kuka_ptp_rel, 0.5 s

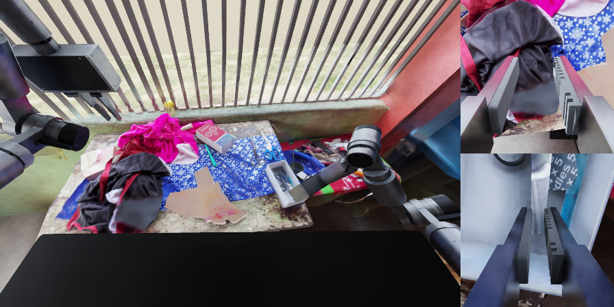R joints 144 -63 -125 -112 60 123 27, 403 -262 32, 17 9 -98, 48 -88 0, 9. L joints -166 -84 117 -102 -64 150 -67, 501 331 337, 15 0 -99, 0 -100 0, 23. Torso joints 648. Base. Head 0 52. Camera 145 0 611, 62 0 -78, -1 -100 0

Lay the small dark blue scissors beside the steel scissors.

R: PTP_REL {A1 7.16, A2 -6.81, A3 4.47, A4 0.57, A5 1.94, A6 11.27, A7 10.96}
R: GRIP(0.0)
L: GRIP(22.1)
SET_base({forward 0.0, left 0.0, turn_left -0.04})
